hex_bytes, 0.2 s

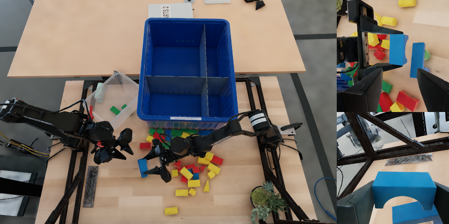R -103 905 173, -91 24 -32, -25 29 92, 55. L -170 831 203, 64 72 -29, -77 54 -36, 37. Camera 1037, -1 91 42, 100 1 0

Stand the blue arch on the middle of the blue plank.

83B83284781F893684D02800800800800800800894
